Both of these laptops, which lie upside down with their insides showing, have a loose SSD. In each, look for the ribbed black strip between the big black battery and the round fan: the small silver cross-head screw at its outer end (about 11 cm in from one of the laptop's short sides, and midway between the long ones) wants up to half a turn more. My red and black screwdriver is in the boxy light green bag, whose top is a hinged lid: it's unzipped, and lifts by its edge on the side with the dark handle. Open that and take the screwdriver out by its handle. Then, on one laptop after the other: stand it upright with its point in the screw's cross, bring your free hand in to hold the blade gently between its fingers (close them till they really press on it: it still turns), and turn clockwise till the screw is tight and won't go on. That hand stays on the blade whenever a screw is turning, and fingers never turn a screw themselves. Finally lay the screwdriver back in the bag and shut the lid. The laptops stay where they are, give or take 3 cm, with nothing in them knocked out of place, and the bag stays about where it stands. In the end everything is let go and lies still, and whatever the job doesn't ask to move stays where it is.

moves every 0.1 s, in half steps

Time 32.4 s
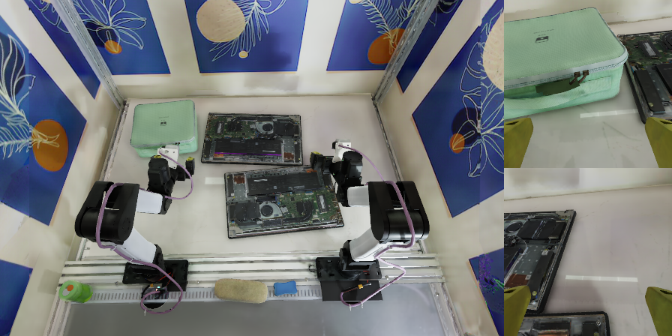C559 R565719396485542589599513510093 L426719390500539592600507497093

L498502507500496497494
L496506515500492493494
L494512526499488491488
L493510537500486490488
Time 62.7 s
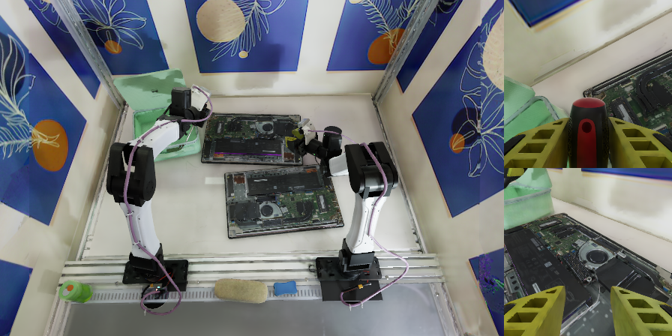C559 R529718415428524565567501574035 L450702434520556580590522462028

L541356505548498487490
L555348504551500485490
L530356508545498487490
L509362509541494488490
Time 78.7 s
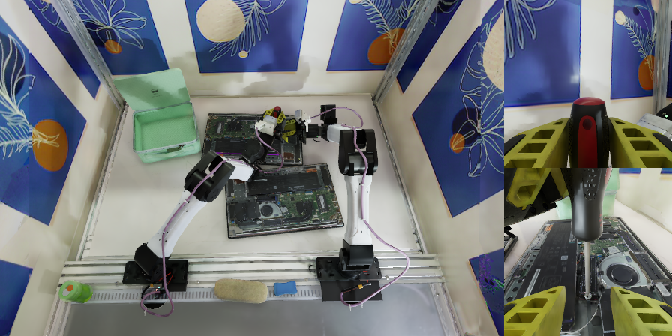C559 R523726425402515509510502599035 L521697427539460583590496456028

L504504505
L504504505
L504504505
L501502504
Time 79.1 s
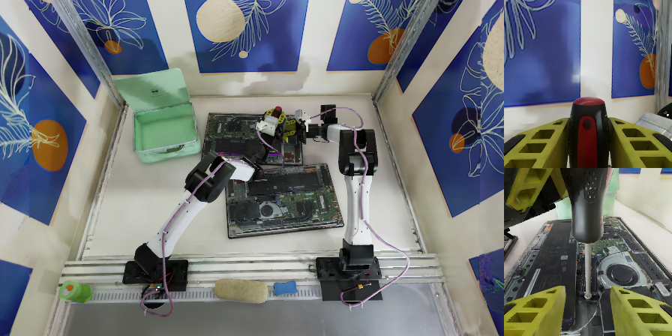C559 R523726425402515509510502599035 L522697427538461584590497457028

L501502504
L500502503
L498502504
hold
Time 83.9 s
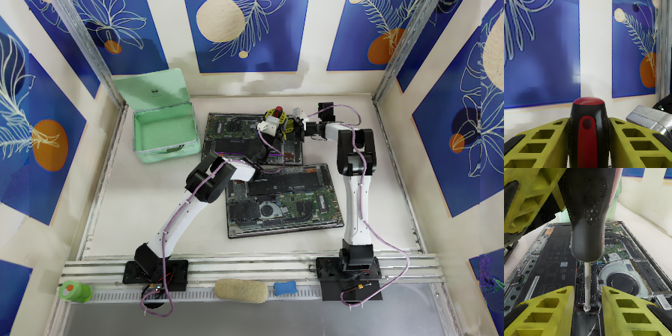C559 R520723425401515508508500600020 L522697427538461584591499458028

R476518500496492501500
R480530497493494500500
R485542493490496500500
R491546494490496500500
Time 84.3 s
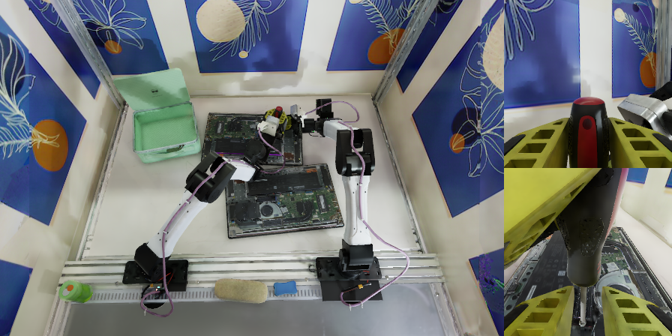C559 R518720426401515506506498600020 L522697427538461584591499458028

R494548495490496500500
R494546495490498500500
R494544495490498500500
R494542495490498500500
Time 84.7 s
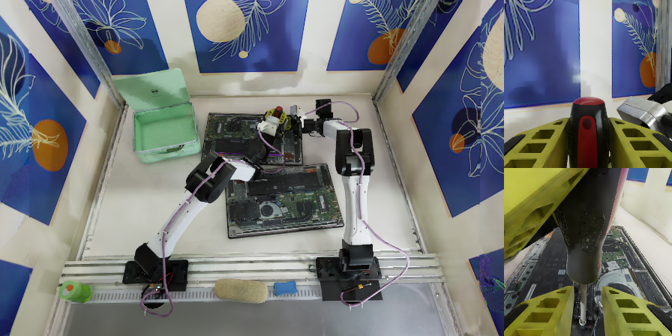C559 R518721426401515506506498600020 L522697427538461584591499458028

R494542495490498500500
R494536495491498501500
R495522496494498502500
R497504500
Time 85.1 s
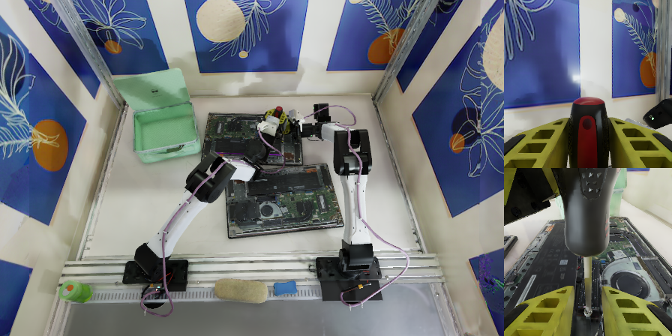C559 R517727425401515505505503600020 L522697427538461584591499458028

R498494501
R500492503
R500492503
R501492502
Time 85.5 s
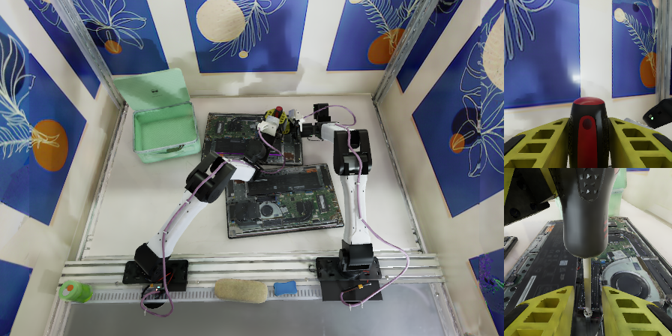C559 R517727425401515505505503600020 L522697427538461584591499458028

R500494500
R500496500
hold
hold
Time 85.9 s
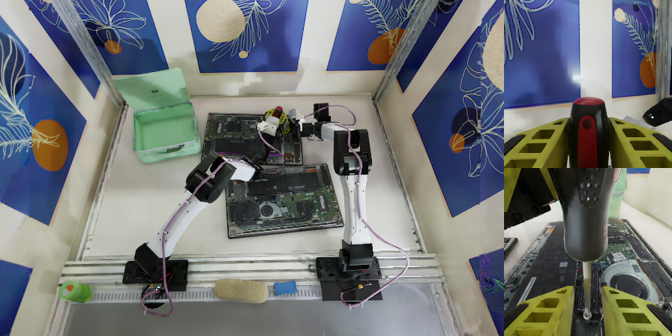C559 R517726425401514504505502600020 L522697427538461584591499458028

hold
R500500500500500500495
R500500500500500500495
R500500500500500500495
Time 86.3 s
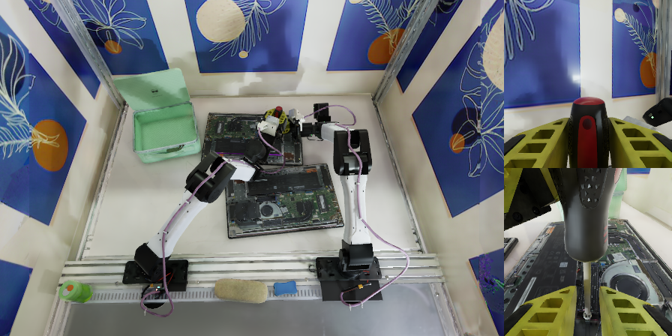C559 R517726425401514504505502600016 L522697427538461584591498458028

R500500500500500500495
R500500500499500498495
R500500500500500500495
R500500500499500498495
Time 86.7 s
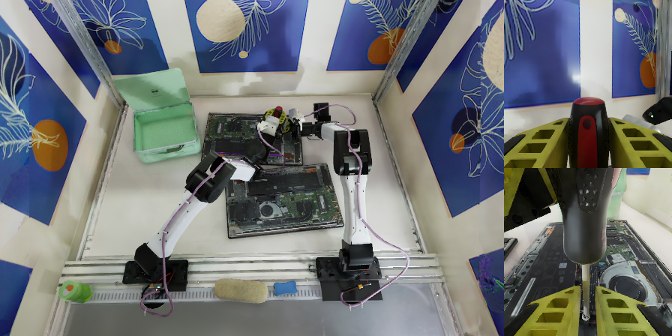C559 R517726426401514504505502600008 L522697427538461584591498458028

R500504497499500498495
R500504497499500498495
R500502500500500497495
R501502502
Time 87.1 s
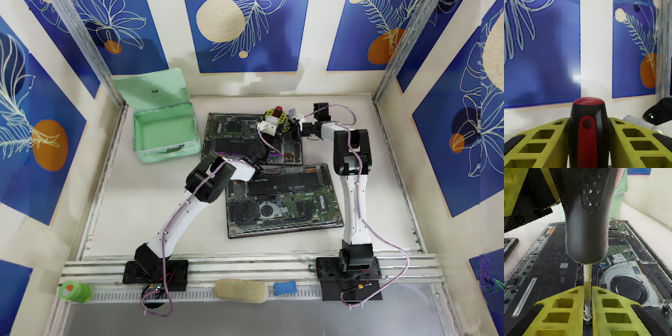C559 R517726425401514504504502600004 L522697427538461584591498458028

hold
R502504499500502500508
R500502500
hold
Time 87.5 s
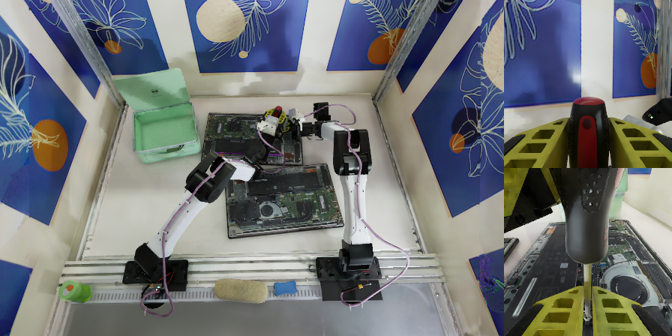C559 R517726425401514504504502600004 L522697427538461584591497458028

hold
hold
hold
hold
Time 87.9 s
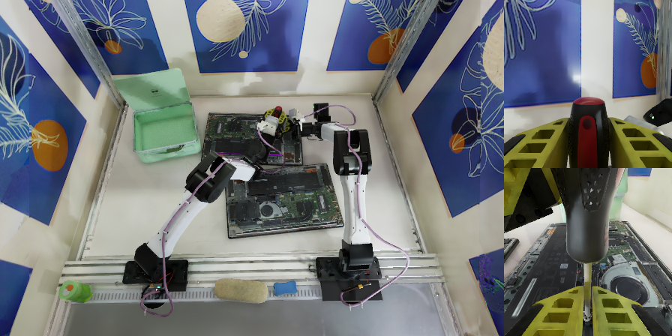C559 R517726425401513504504502600004 L522697427538461584591497458028

hold
hold
hold
L502504499500508500490
L502506499500514500490
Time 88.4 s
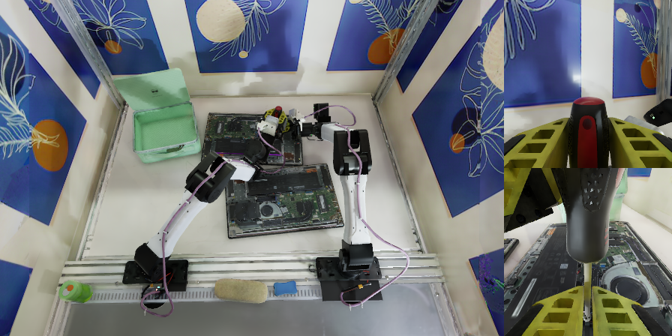C559 R517726425401513504504502600004 L522697427538461584591498458028

L503506498499530498490
L505506496499544498490
L505506494496556498490
L506506491496562498490
